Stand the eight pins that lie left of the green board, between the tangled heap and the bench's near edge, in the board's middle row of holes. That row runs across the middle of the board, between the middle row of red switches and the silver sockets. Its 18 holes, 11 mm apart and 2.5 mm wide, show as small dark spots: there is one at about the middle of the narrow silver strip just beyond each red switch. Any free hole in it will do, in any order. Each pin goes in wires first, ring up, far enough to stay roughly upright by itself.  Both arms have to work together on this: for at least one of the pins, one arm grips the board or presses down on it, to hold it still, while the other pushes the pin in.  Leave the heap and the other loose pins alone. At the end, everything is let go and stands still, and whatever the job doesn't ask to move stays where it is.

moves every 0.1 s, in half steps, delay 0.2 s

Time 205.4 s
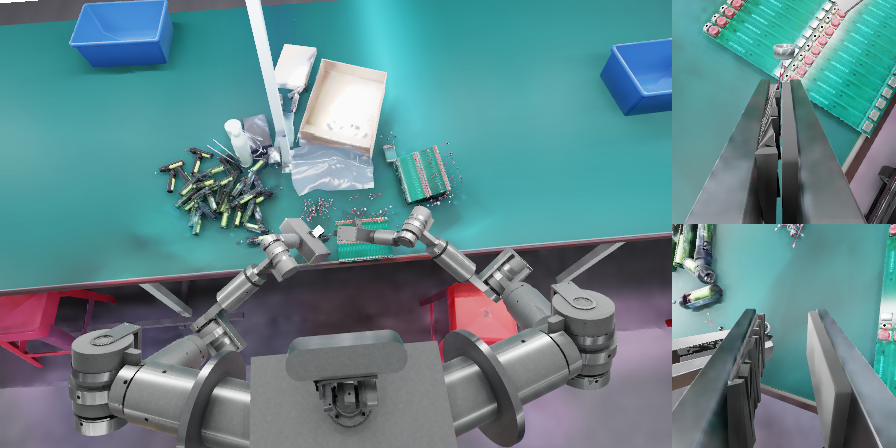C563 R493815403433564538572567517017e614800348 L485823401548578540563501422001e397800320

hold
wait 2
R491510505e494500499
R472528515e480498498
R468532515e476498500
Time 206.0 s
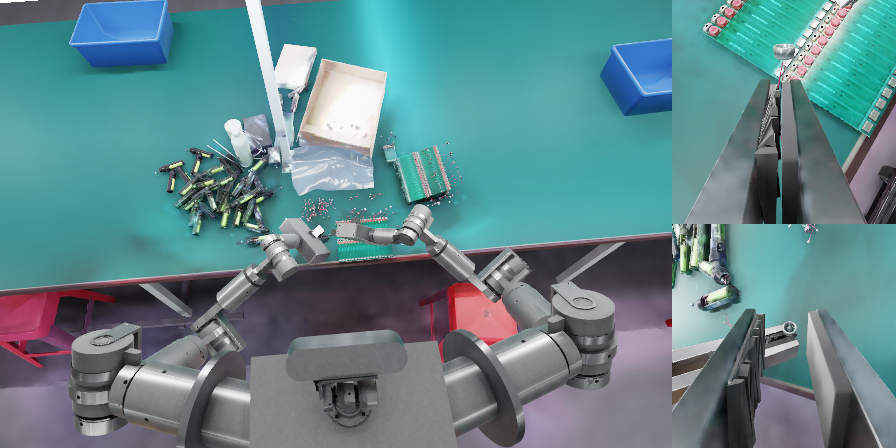C563 R492814403431563536570570514017e613800348 L485823401548578540563501422001e397800320

R485516505e488498499
hold
hold
hold
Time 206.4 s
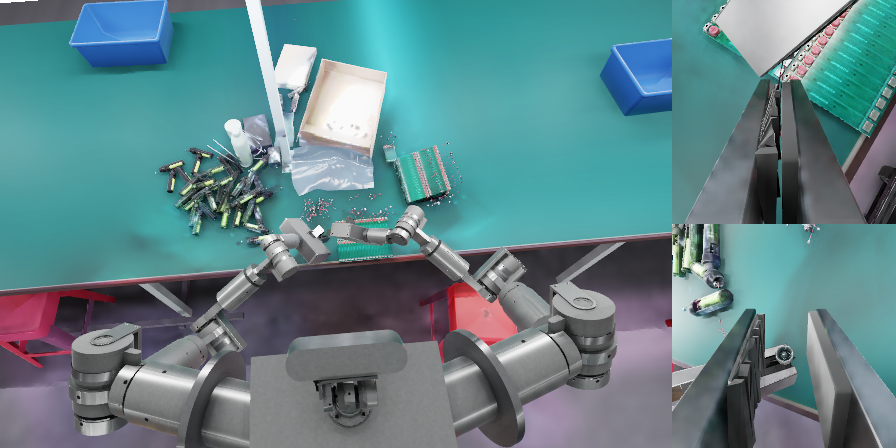C563 R487819406431563536570570514017e610799348 L485823401548578540563501422001e397800320

hold
R500500500500500500489 L500500500500500500490
R500500500500500500489
hold
hold
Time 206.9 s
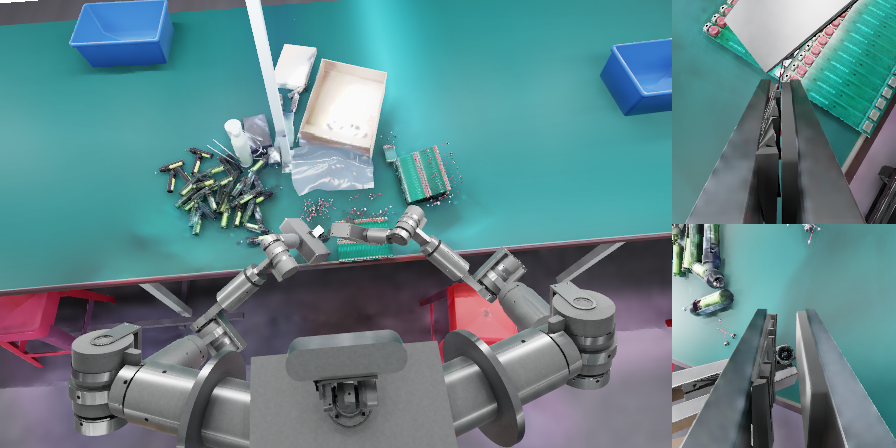C563 R487819406431563536570570514009e610799348 L485823401548578540563501422001e397800320

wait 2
R500500500500500500508 L500500500500500500540
L500500500500500500540
L500500500500500500521
hold
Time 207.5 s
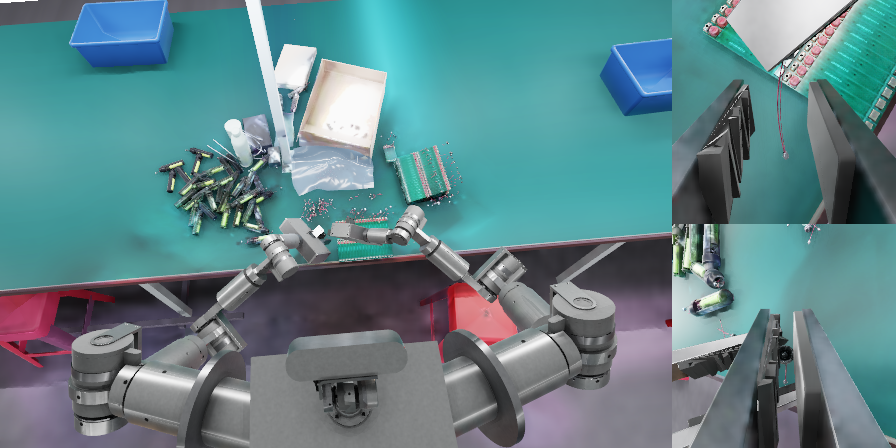C563 R487819406431563536570570514006e610799348 L485823401548578540563501422031e397800320

hold
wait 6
L479498488e487508493
L437494468e456522476
L427494463e448524473
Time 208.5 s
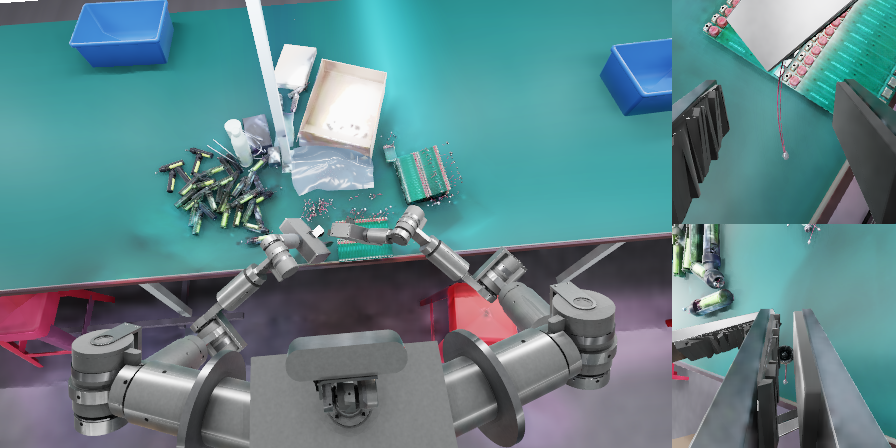C563 R487819406431563536570570514006e610799348 L485823401548578540563501422042e397800320

L464498482e475510487
L492500497
hold
hold
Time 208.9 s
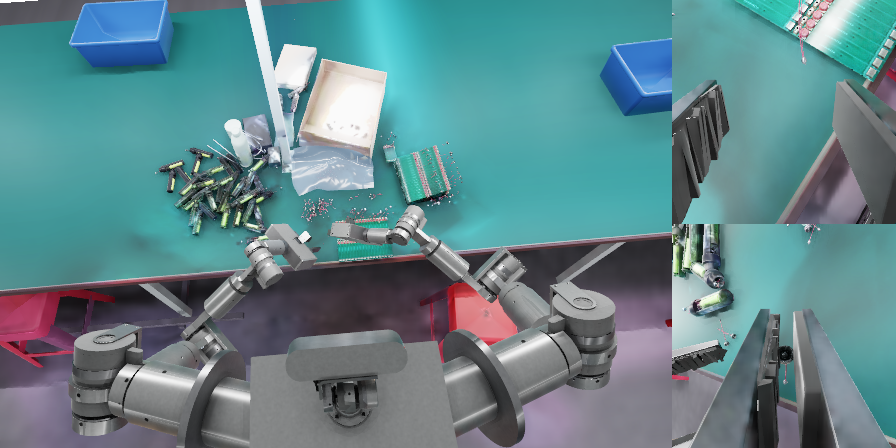C563 R487819406431563536570570514006e610799348 L474822396548578540563501423042e390804315

hold
R500506500502500496500e496500502
R506520499507500487500e492498501
R516536498515500475500e488498503
R524542500521500466500e484496502
R532540505526502460500e478494504
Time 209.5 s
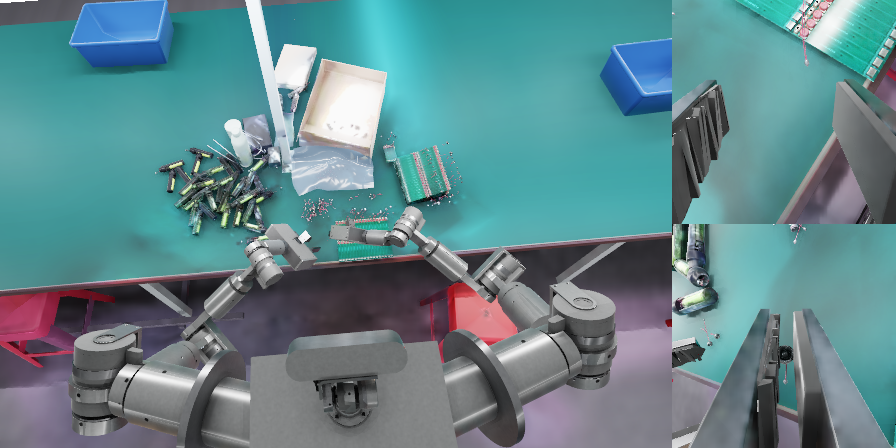C563 R489822406436566539576563517006e609799348 L474822396548578540563501423042e390804315

R541530514530504459500e478494504
R544516522534506459500e478494504
R546498525536508461500e476494504
R542482524533510467500e478494502
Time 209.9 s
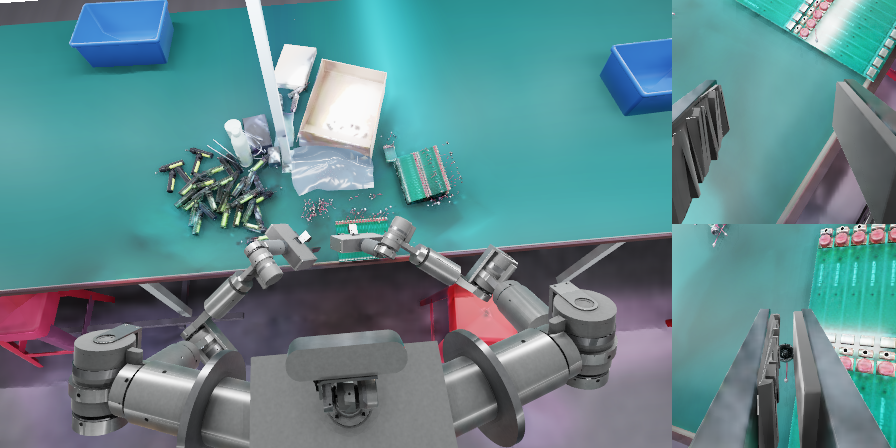C563 R498830408459572555591533525006e604798348 L474822396548578540563501423042e390804315

R534474521529510475500e482494502
R524474516522508484500e488496503
R515482510515504491500e494498501
R506494503506502497500e498500500
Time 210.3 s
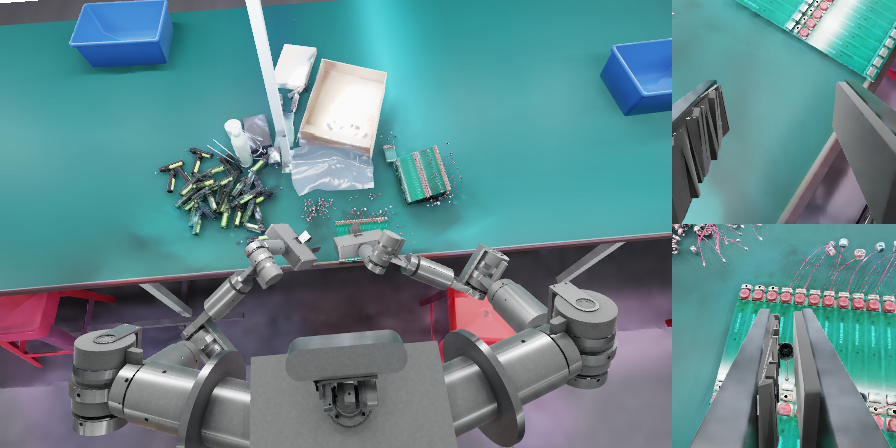C563 R506826414480564574597505522006e600797349 L474822396548578540563501423042e390804315

hold
hold
hold
hold
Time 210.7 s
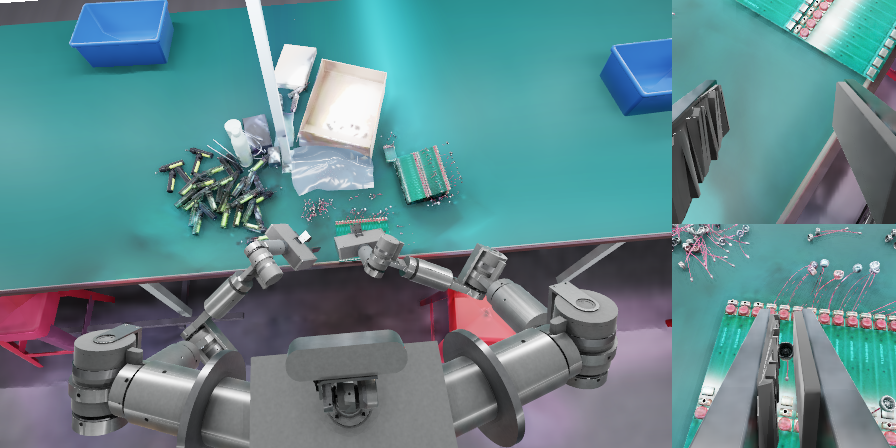C563 R508825414482561577598502521006e600797349 L474822396548578540563501423042e390804315

R501508494e502504496
R504526480496500502500e509512487
R504530476e512514485
R503516488e507508493
R500504498
hold
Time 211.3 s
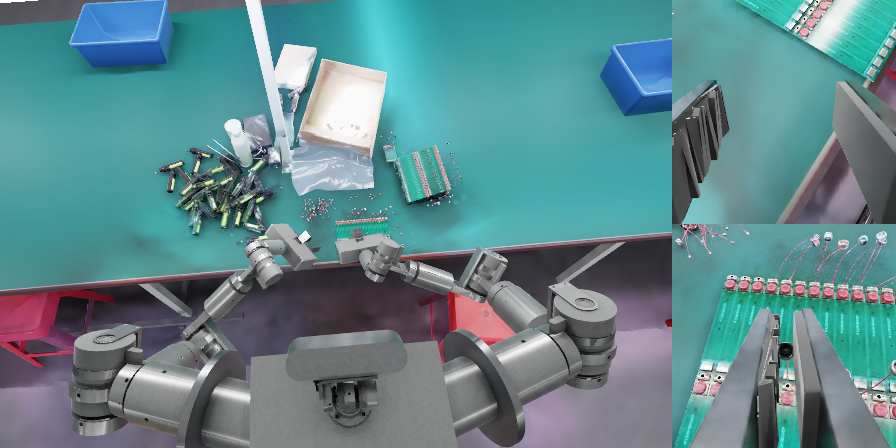C563 R508829411482562576598503521006e601798347 L474822396548578540563501423042e390804315

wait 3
R500502500500498502500
hold
R502504500e498512480
Re496514476
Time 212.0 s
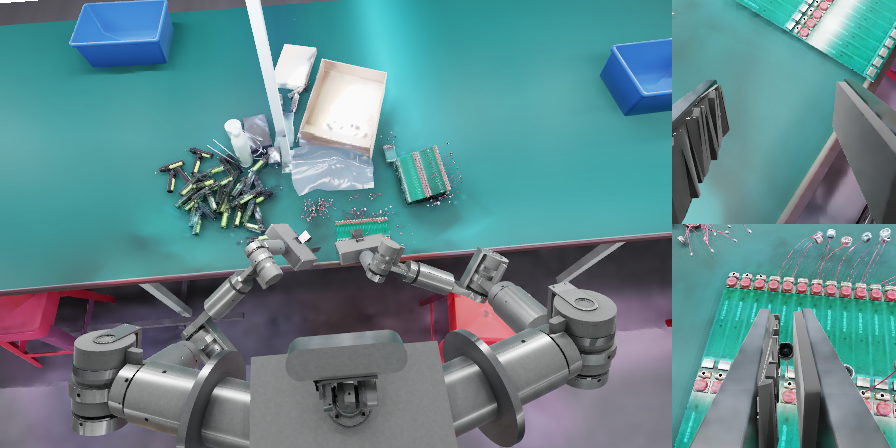C563 R508829411481562576598504522006e601799347 L474822396548578540563501423042e390804315

R500504496
hold
hold
hold
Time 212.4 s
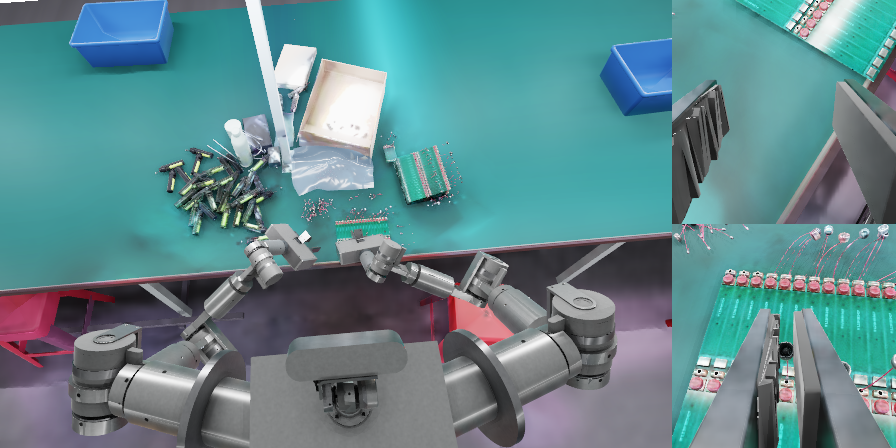C563 R508830411481562576598504521006e601800344 L474822396548578540563501423042e390804315

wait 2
L498506500500502504500e501496506
L492520501499510514500e500492518
L480534504498522524500e499484532
L467544507497530532500e498476542
L455548510496534538500e497470550
L441548510492538541500e494464556
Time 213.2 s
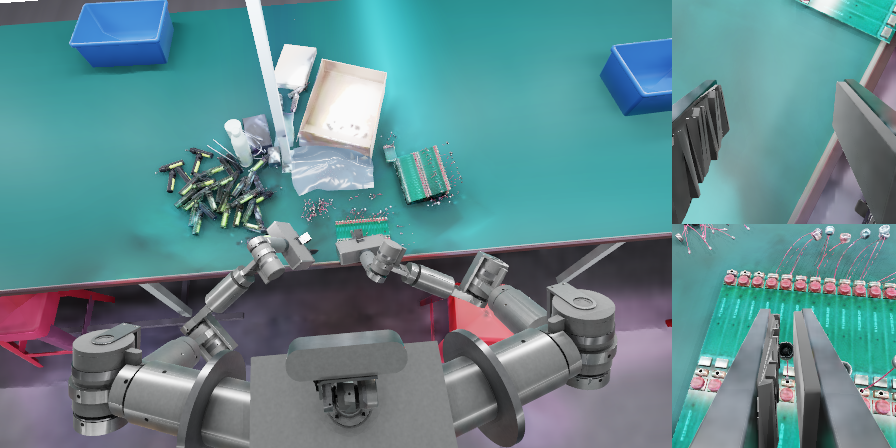C563 R508830411481562576598504522006e601801344 L472826396544583535556506417042e390802319

L431540511490542543500e494460560
L422530512486542541500e494456558
L418520512485538535500e493458554
L423510510485534529500e491460545
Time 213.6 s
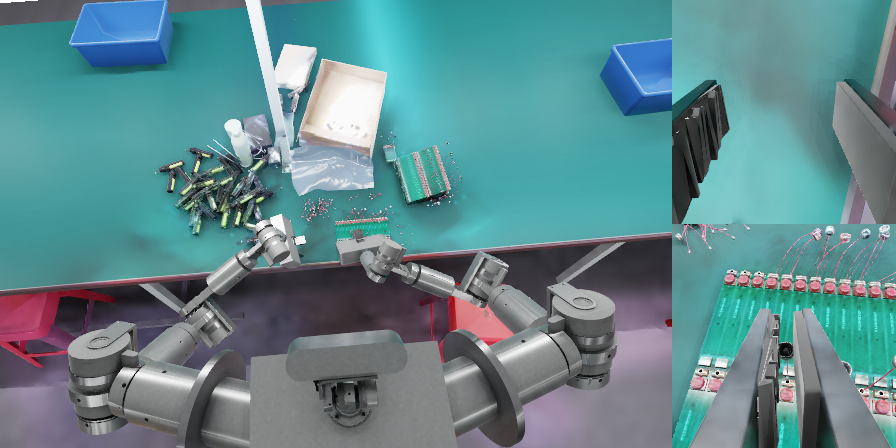C563 R508830411481562576598504522006e601801344 L457838397521596517521513403042e388794332

L431502507485528525500e494464540
L447496507488520517500e497472530
L469496505493512509500e498482518
L490498503496504504500e499492508
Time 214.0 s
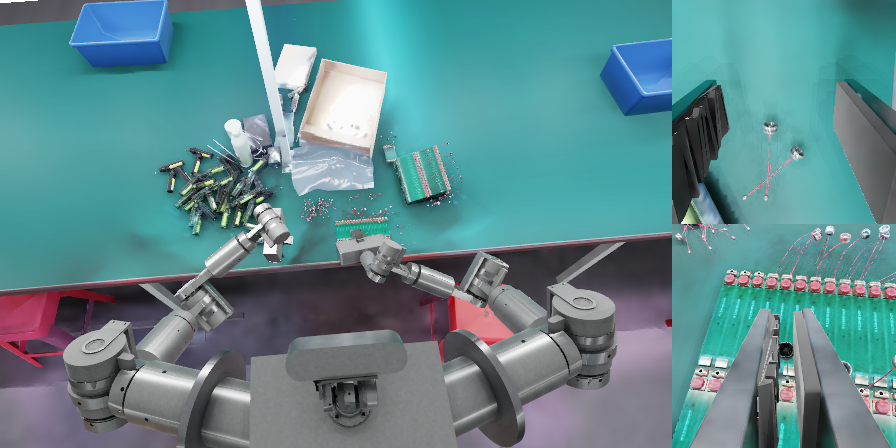C563 R508830411481562576598504522006e601801344 L442840399503600503495503400042e387787341

hold
hold
hold
hold
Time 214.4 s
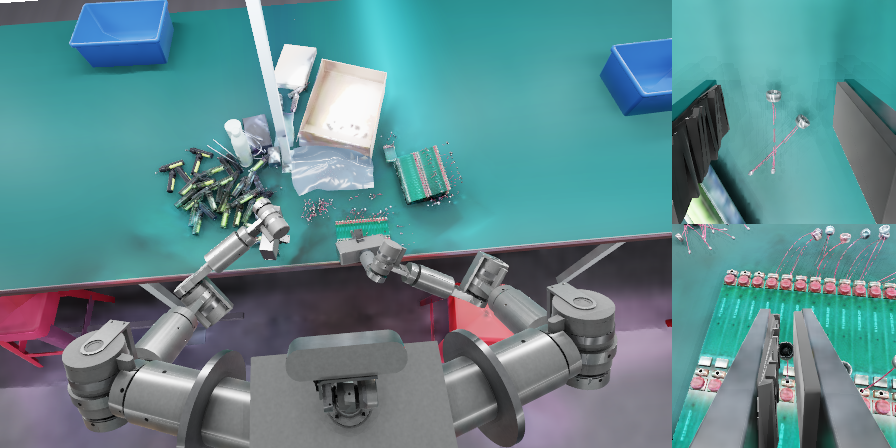C563 R508830411481562576598504522006e601801344 L439839399500600500491500400042e387784343

L500504500500500500471
R500502500 L500506500500498500471
L500506502500498500490
R500502500 L500506502500498500500
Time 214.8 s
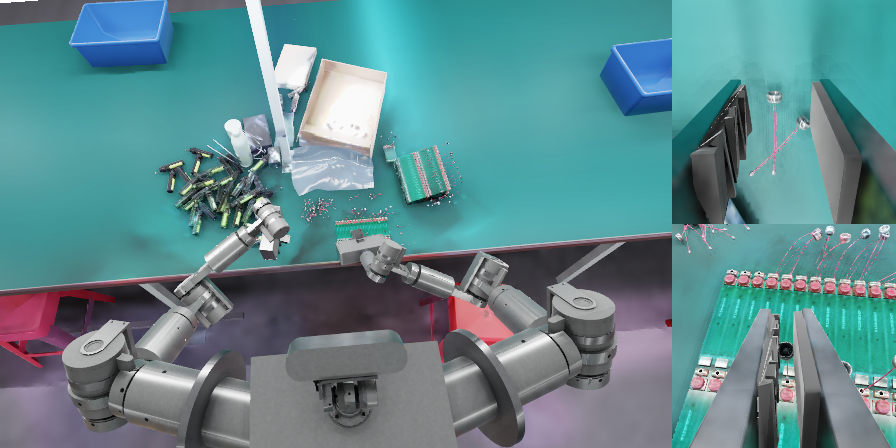C563 R508830411481562576598504522006e601801344 L439840399500600500491500400020e387784343

R500504500 L500506502
Re501508488 L502506502500496500500
Re501508486 L502506502
R500504498 L500506502
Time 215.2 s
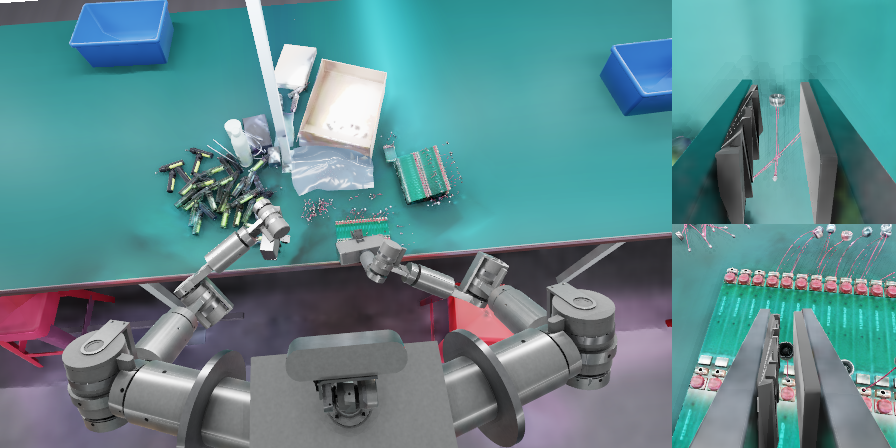C563 R508830411481562576598504522006e601801343 L439841400500600500493500400015e387785342

L500504502
L500504500
R500502500 L500504500
R500504500 L500504500
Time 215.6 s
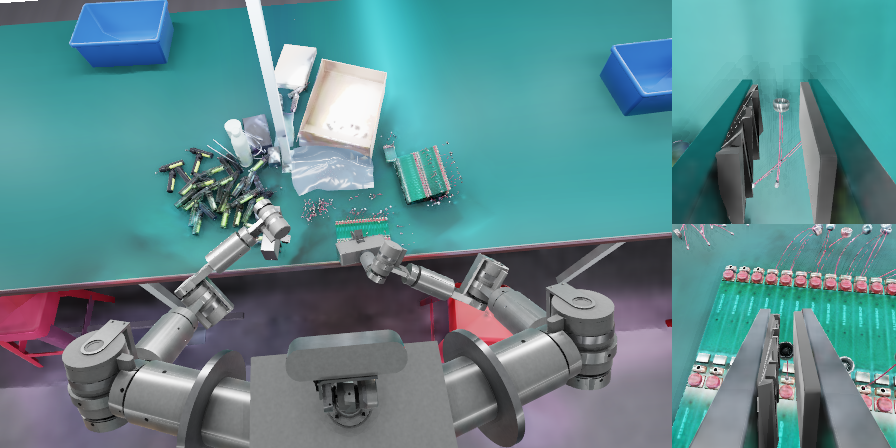C563 R508831411481562576598504522006e601802342 L439842400500600500494500400015e387785342

L500504500
R500504500 L500506500
L500506500
R500504500
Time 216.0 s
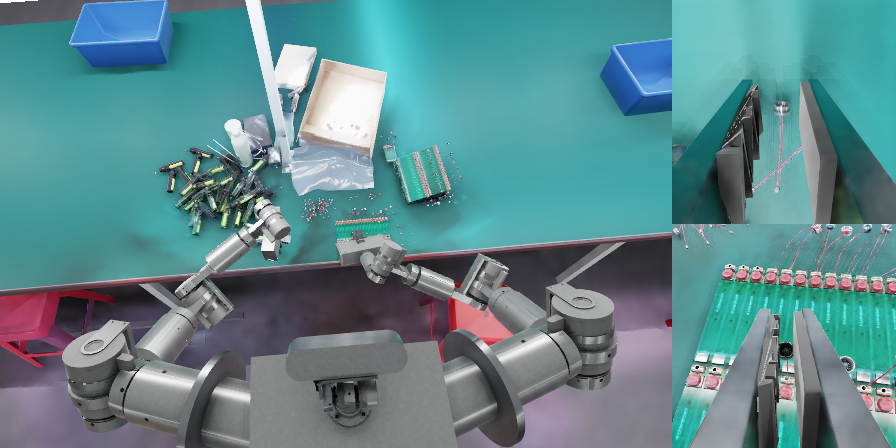C563 R508831411481562576598504522006e601802342 L439843400500600500494500400015e387785342

R500506500
R500506500 L500502500
R500506500
R500504500 L500502500
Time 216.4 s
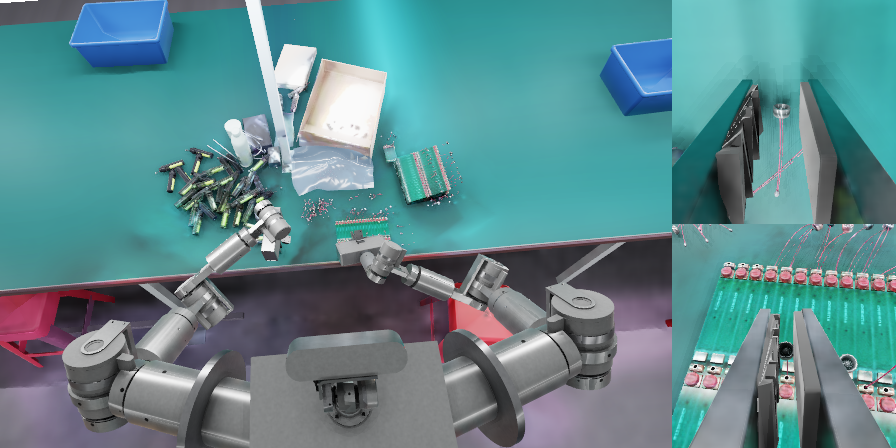C563 R508832411481562576598504522006e601802342 L439843400500600500494500400015e387785342

hold
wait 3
R500504500 L500504500
R500508500 L500506500
R500506500
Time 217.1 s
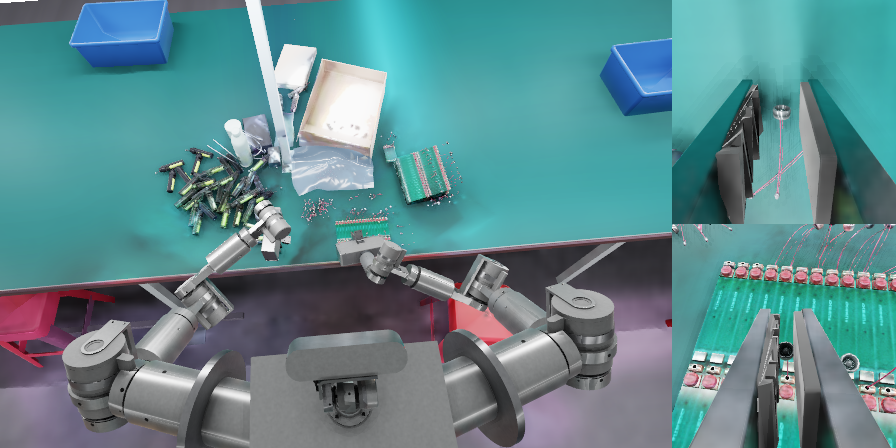C563 R508832411481562576598504522006e601802341 L439844400500600500494500400015e387785342

hold
R500500498500498500514
R500500498500498500506
hold
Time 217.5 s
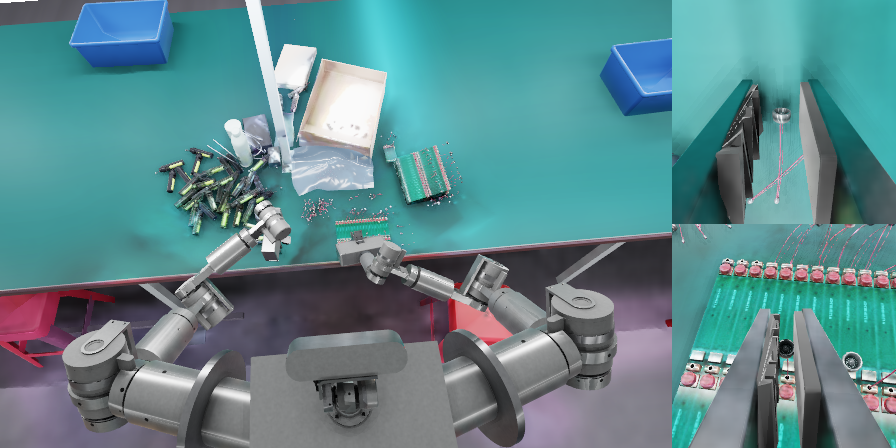C563 R508833411480562576597504522011e601802341 L439844400500600500494500400015e387785342

hold
L500500500500498500495
L500500500500498500495
L500500500500500500495
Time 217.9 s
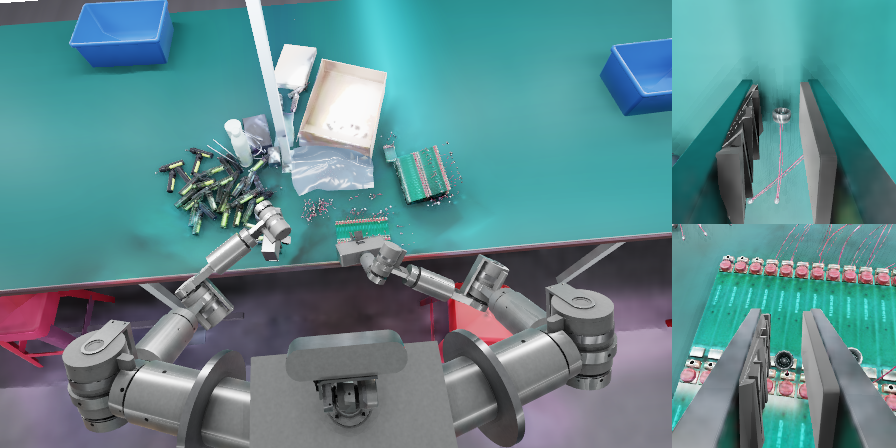C563 R508833411480562576597504522013e602802341 L439844400500600500494500400013e387785342

L500500500500500500495
L500500500500500500495
L500500500500500500495
hold
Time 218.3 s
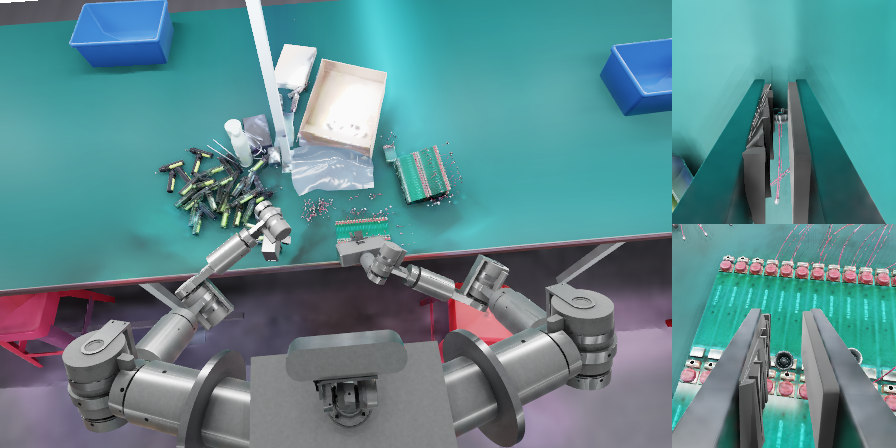C563 R508833411480562576597504522013e602802341 L439844400500600500494500400005e388785342

hold
R500488500 L500496500500500500507
R500478500 L500494500
R500474502500500500505 L510496499
R500472502500500500505 L518498498
R498472500 L520498498
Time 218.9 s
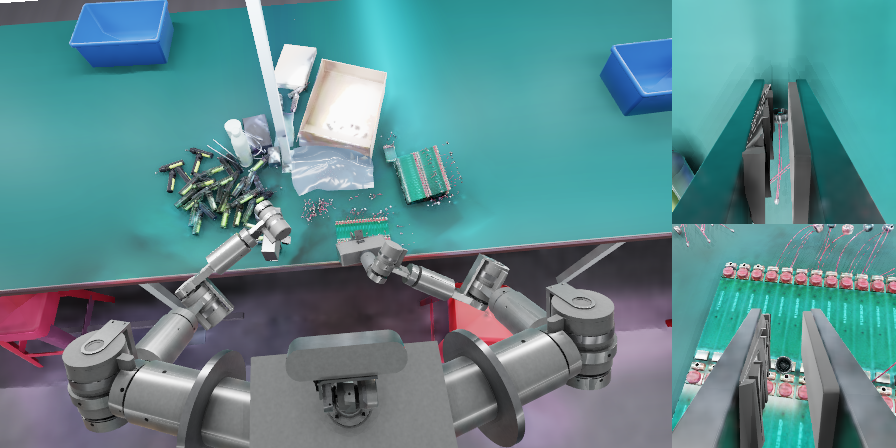C563 R509831411480562576597504522014e601802342 L440844400500600500494500400006e388785342

R498474500 L520498498
R500484502 L512500499
R500494502 L512500499
L516500498
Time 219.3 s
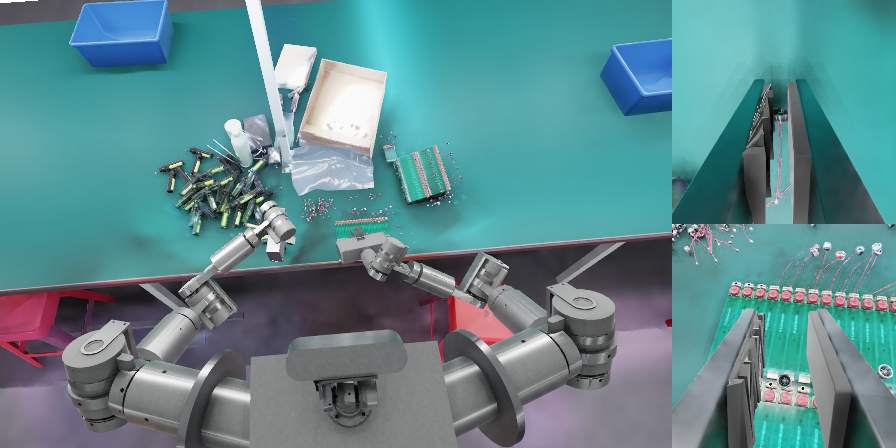C563 R509825411480562576597504522017e601801343 L444844399500600500494500400005e391784342

L518502498
L516502498
L514500499
L506500501500500500514
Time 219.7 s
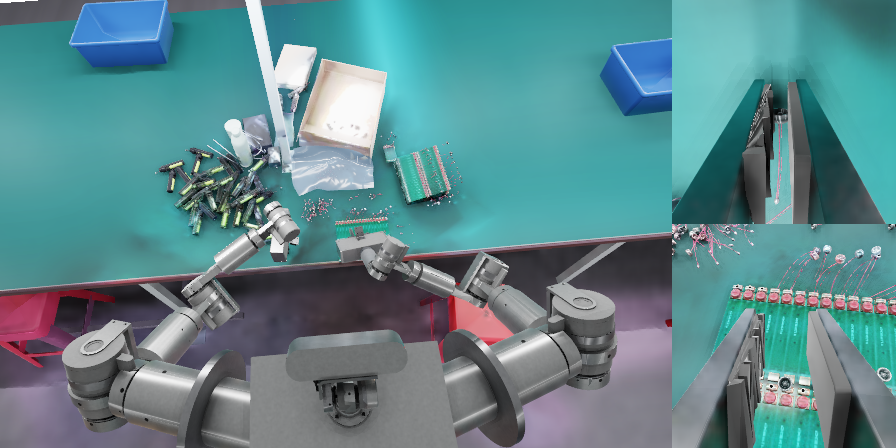C563 R509825411480562576597504522017e600800344 L447844399500600500494500400005e393784342

L502500500500500500505
hold
hold
hold
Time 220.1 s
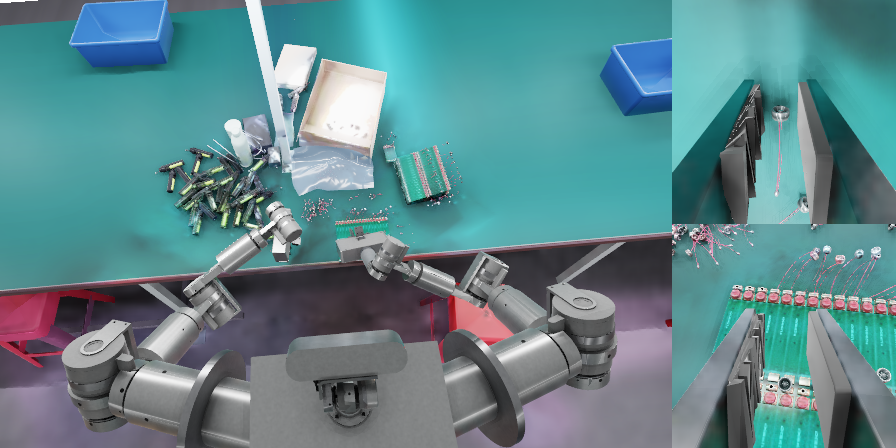C563 R509825411480562576597504522017e600800344 L448844399500600500494500400012e394784342

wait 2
L494500501
L488500501
L488500501500502500500
L490500501
L490500501500504500500
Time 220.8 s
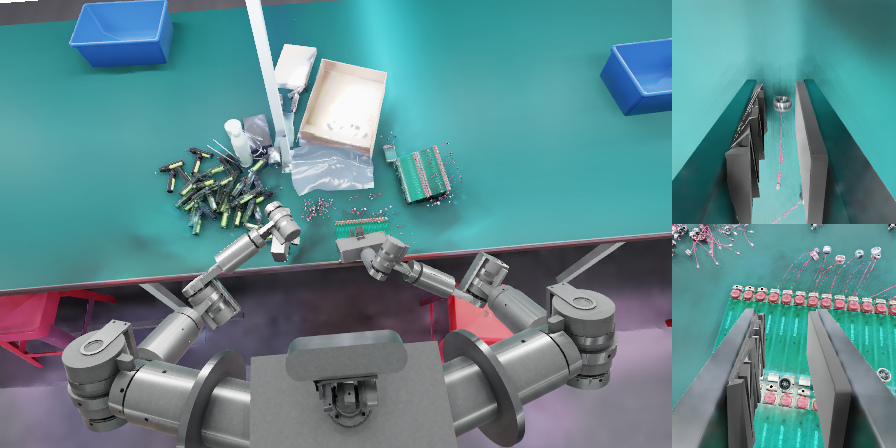C563 R509825411480562576597504522017e600800344 L447844399500600500494500400011e393784342

L490500499
L492500499
L494500501
L494500501500502500500
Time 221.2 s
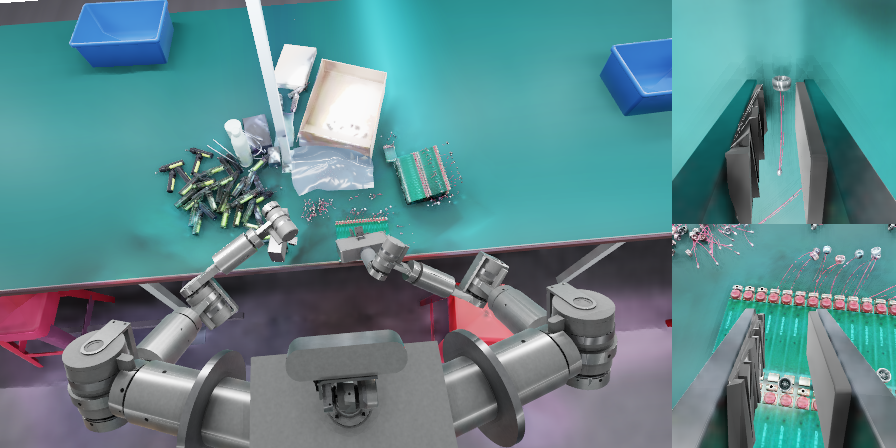C563 R509825411480562576597504522017e600800344 L445844399500600500492500400011e392784342

L494500499
L494502499
L494502499
L494500501500502500500
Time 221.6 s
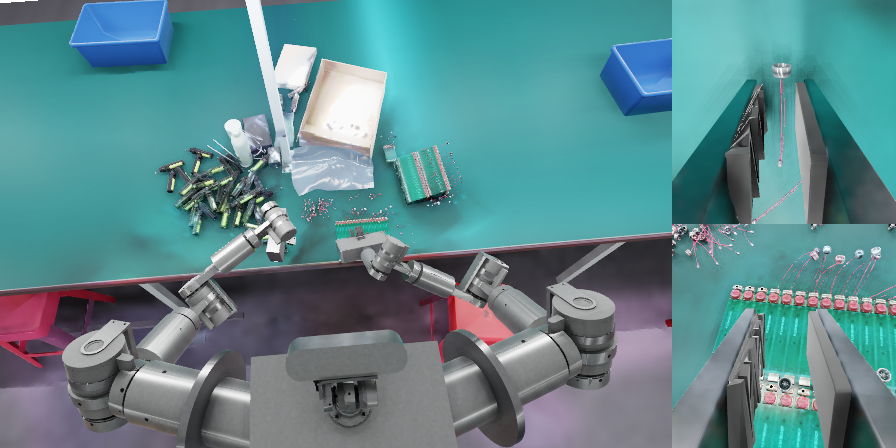C563 R509825411480562576597504522017e600800344 L444844399500600500491500400011e391784342

L496500502
L496500500
L494500499
L494500499500502500500
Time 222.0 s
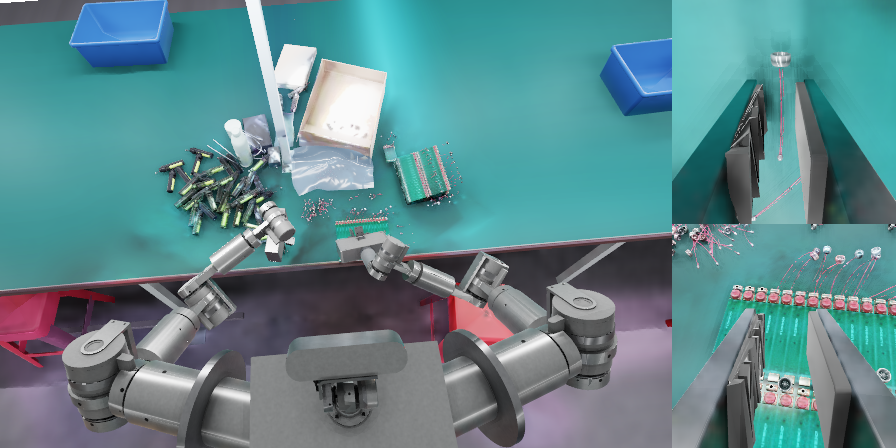C563 R509825411480562576597504522017e600800344 L443844399500600500491500400011e390785342

L496500500
L498502500
L498504500
hold
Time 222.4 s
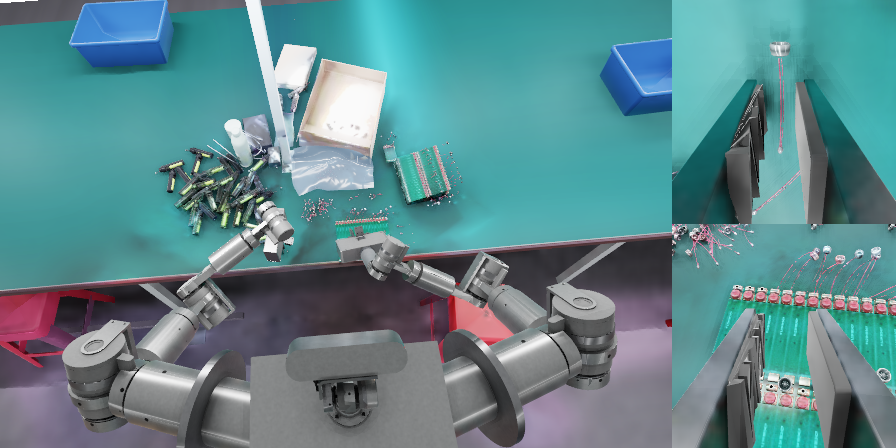C563 R509825411480562576597504522017e600800344 L442844399500600500490500401011e389785342

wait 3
L500502500
L502502500
L502502500
L502502500
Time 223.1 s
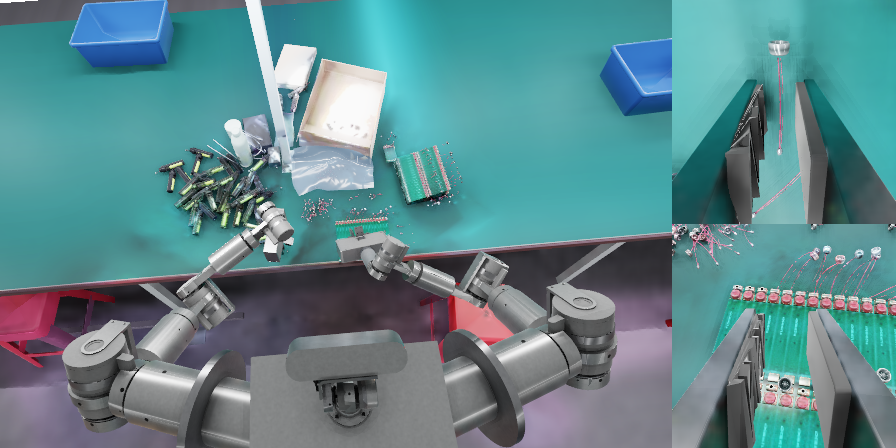C563 R509825411480562576597504522017e600800344 L442844399500600500490500401011e389785342

L502502500
L500502500
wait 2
L500502500500498500495
L500502500500498500495
L500500500500500500495
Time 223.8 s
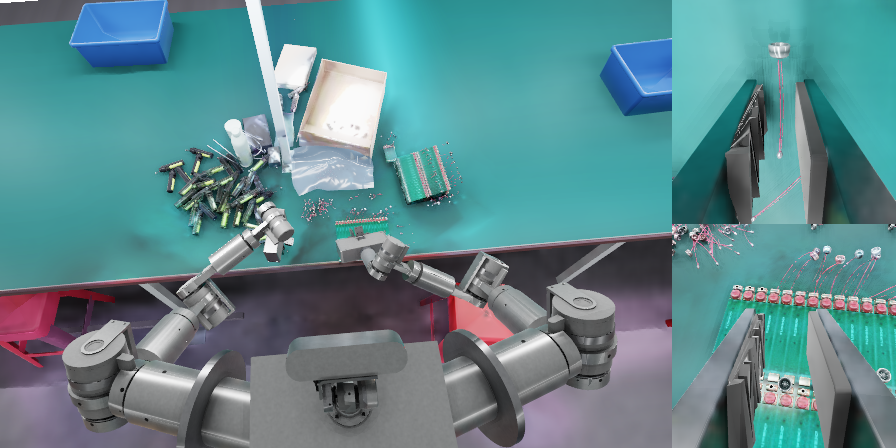C563 R509825411480562576597504522017e600800344 L442845399500600500490500400009e389785342

hold
hold
hold
hold
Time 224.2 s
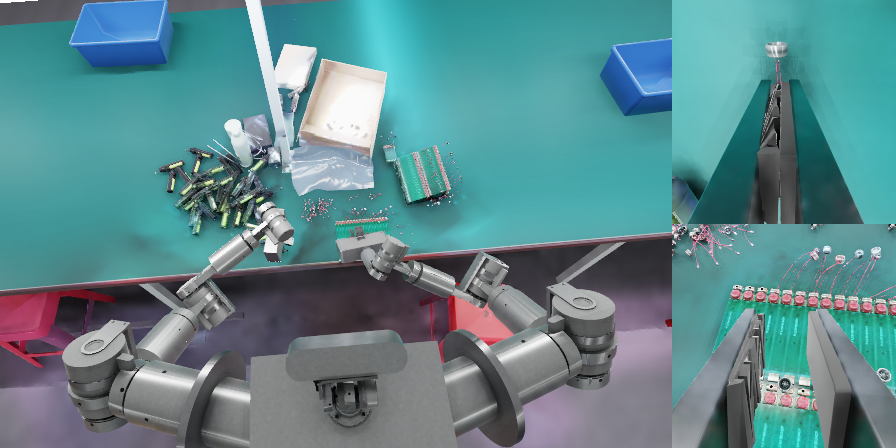C563 R509825411480562576597504522017e600800344 L442845400500600500490500400000e389785342

L500488500
L500476500
L502482500
L502482500
L500476500
L500484502
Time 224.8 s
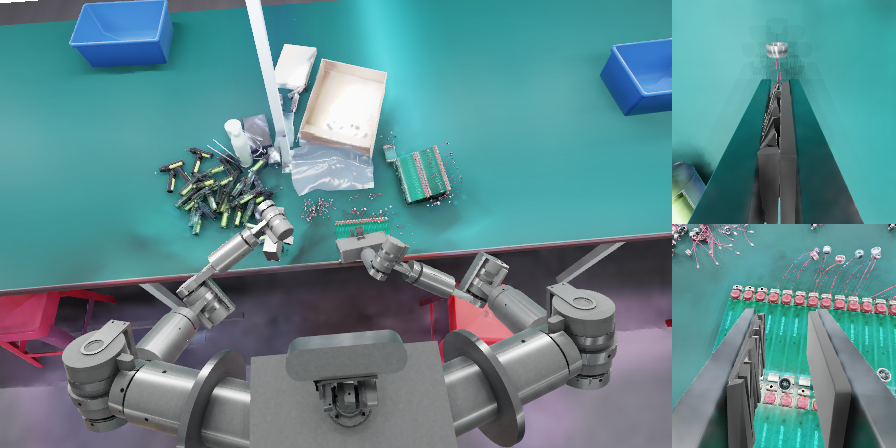C563 R509825411480562576597504522018e600800344 L442841399500600500490500400000e389784342

L500494502
hold
hold
hold
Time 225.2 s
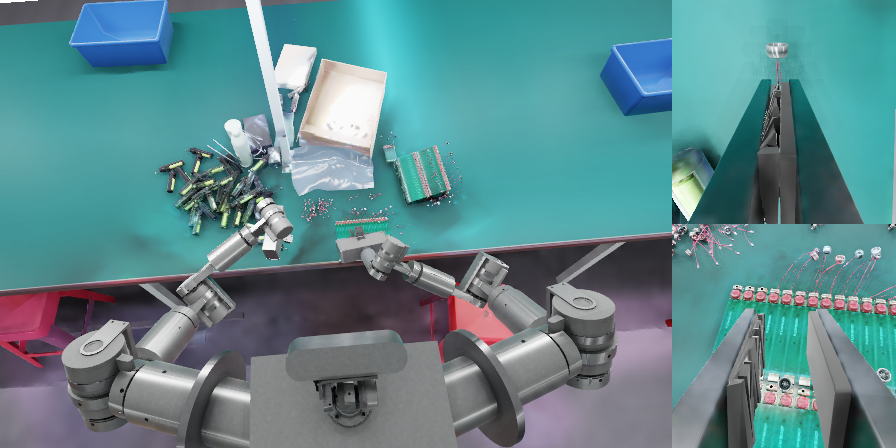C563 R509825411480562576597504522018e600800344 L442839399500600500490500400000e389784343

L508500501502496498500e502502496
L526502503507490493500e505510488
L550504503512482485500e510520479
L570502503514472479500e513528469
L584494500517466472500e516532461
L595484499517460466500e516536455
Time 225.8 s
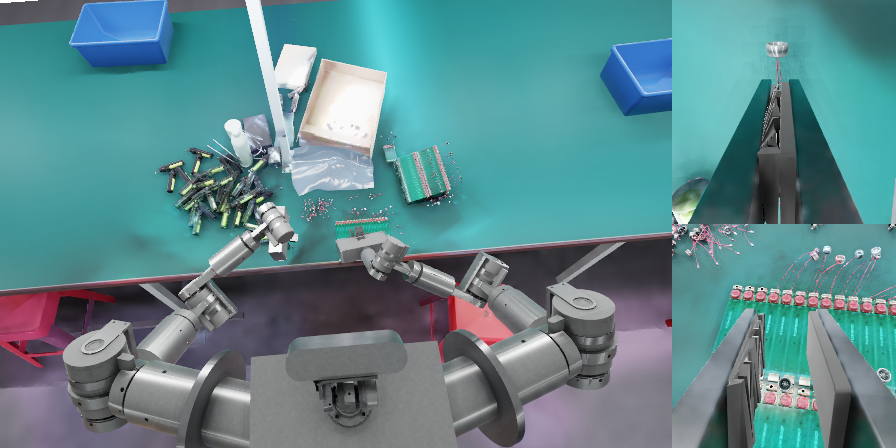C563 R509825411480562576597504522018e600800344 L448839400506600506499506400000e390786341

L595476499514458461500e519536452
L591466497510460459500e519534450
L581460496508460459500e519532450
L569456497506464460500e515530451
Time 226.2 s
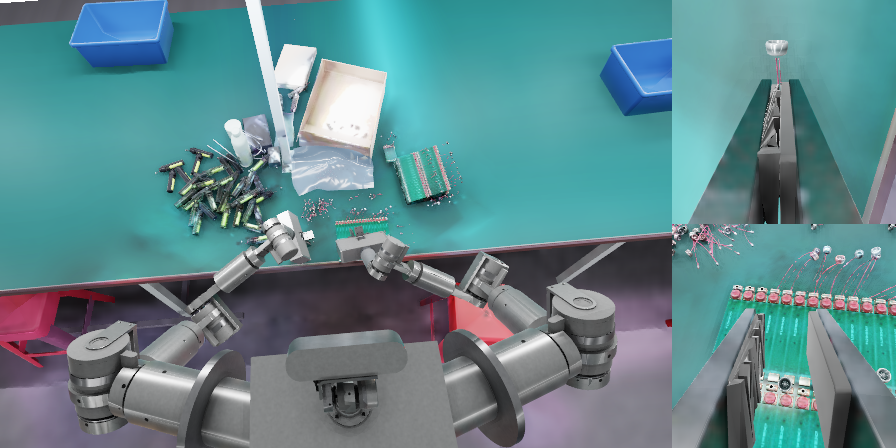C563 R509825411480562576597504522018e600800344 L470834401529592525535514408000e394794330

L553458495504470464500e512524459
L537466496501478472500e509518467
L518480498500488484500e506510480
L506492499501496494500e503504494
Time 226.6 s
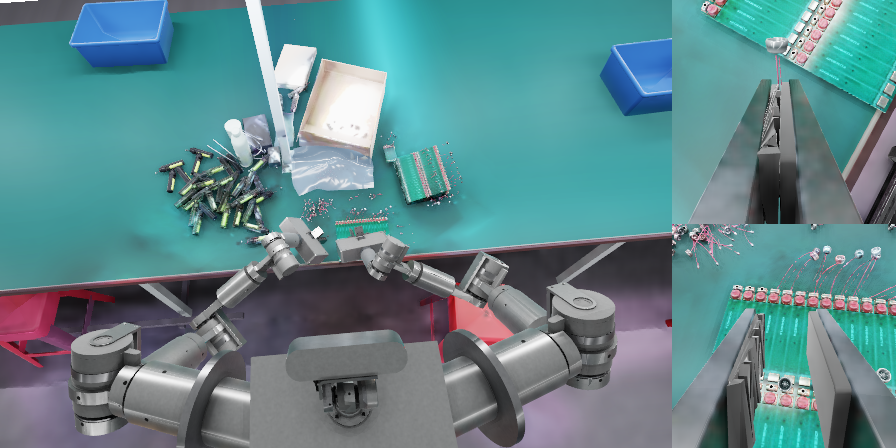C563 R509825411480562576597504522018e600800344 L483826401545581538559505419000e397799322

hold
hold
hold
hold
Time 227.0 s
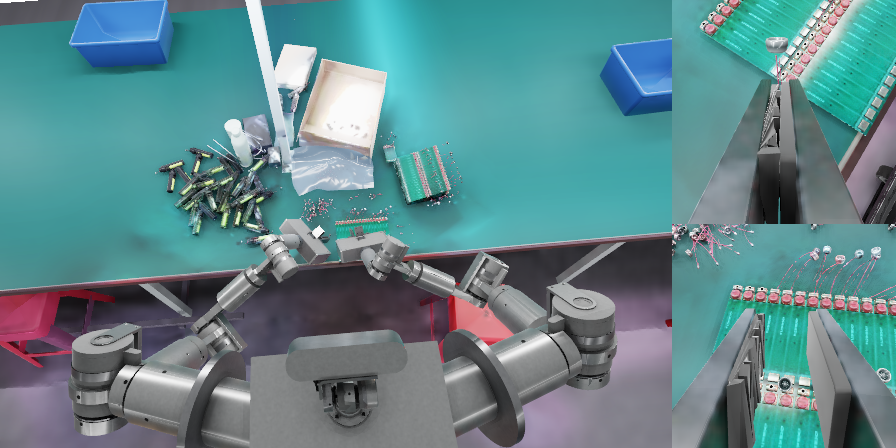C563 R509825411480562576597504522018e600800344 L485823401548578540563500423000e398801319

R496504498498500502500e502500500
R489510493491496509500e508500503
R479514488480494516500e516500506
R475514485474494524500e519500508
R468506483471492531500e527500509
R466496483468492537500e531500509
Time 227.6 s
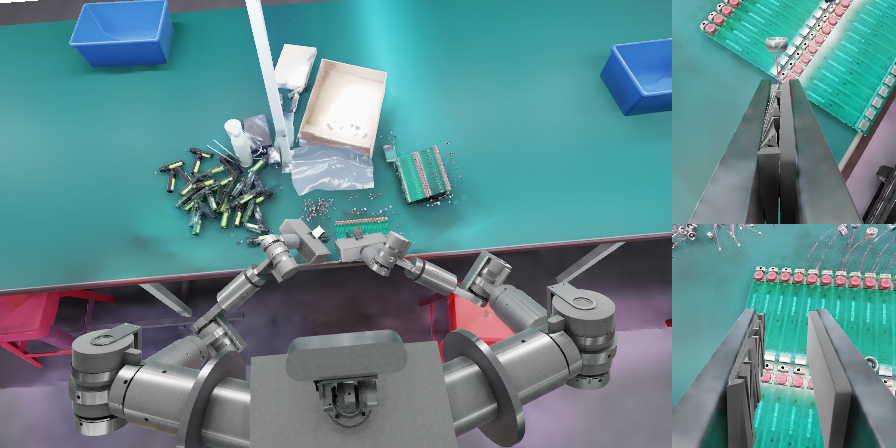C563 R504827409471568568596515525018e602800344 L485823401548578540563500423000e398801319

R466480483466494539500e529500509
R469464487468496539500e527498509
R473452491472498539500e527498509
R480450496477498534500e525498507
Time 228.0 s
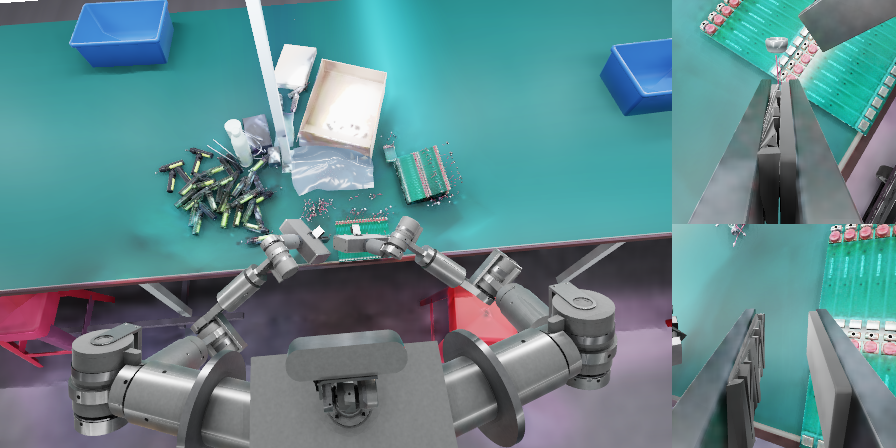C563 R496824404448570548585547523018e608800346 L485823401548578540563500423000e398801319

R488458501483500526500e520498506
R496474502490502515500e512500503
R500490502495500506500e504500500
hold
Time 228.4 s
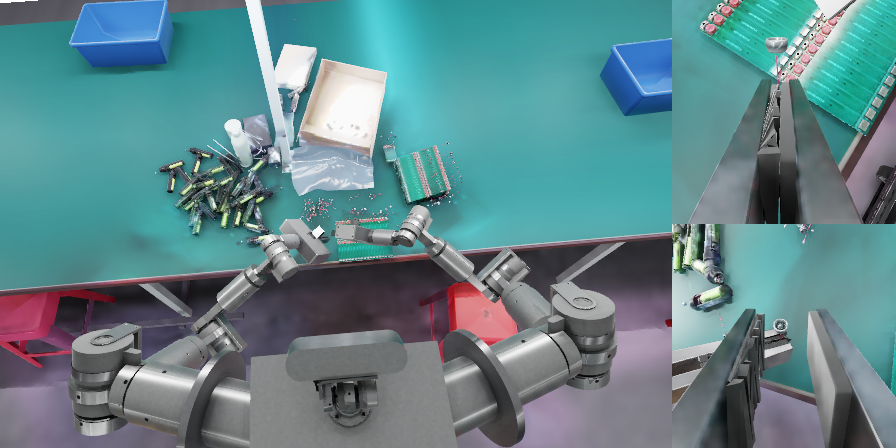C563 R492815403432563537571569515018e613800348 L485823401548578540563500423000e398801319

hold
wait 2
R491510505e492500499
R473528513e480498498
R469530513e476498500
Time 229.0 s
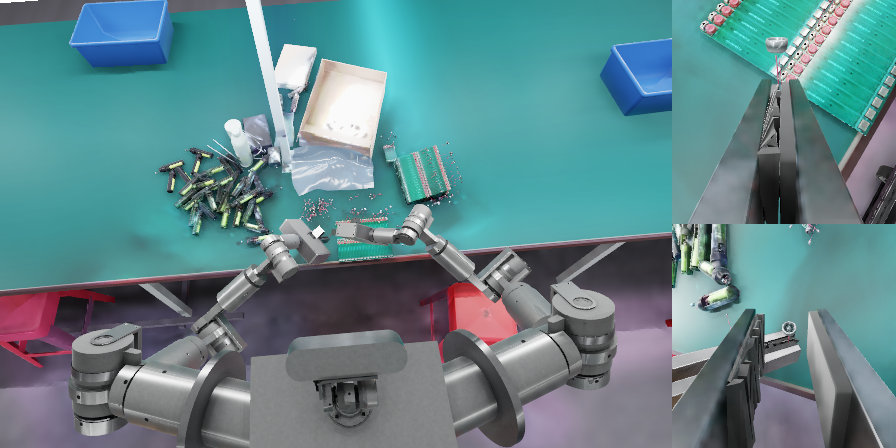C563 R492814404431562536570570514018e613800348 L485823401548578540563500423000e398801319

R485514507e488498499
R496502502
hold
hold
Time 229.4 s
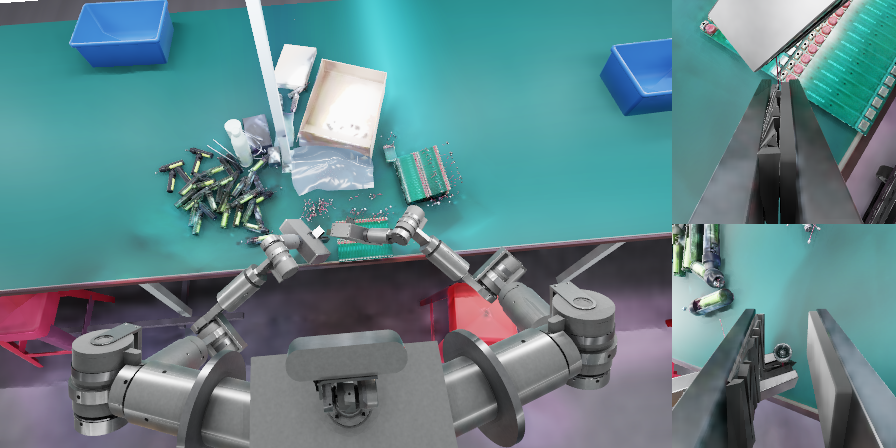C563 R487819406431563536570570514018e610800348 L485823401548578540563500423000e398801319

hold
R500500500500500500489
R500500500500500500489
hold
hold
